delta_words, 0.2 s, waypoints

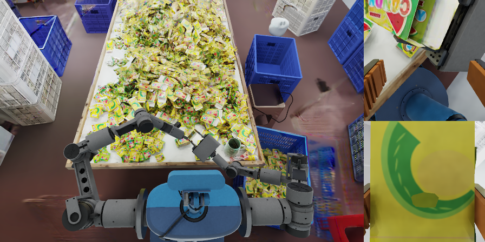R 61 1021 560, -70 -15 70, -65 55 -53, 55. L 2 961 520, 62 79 6, 65 -46 -61, 55. Camera 1238, 0 84 54, 100 0 0

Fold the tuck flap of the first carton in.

R left 27 down 15 near 35 tipnear 16 ccw 5 tipright 2 close 3 L down 10 near 6 cw 7 tipleft 1 open 1
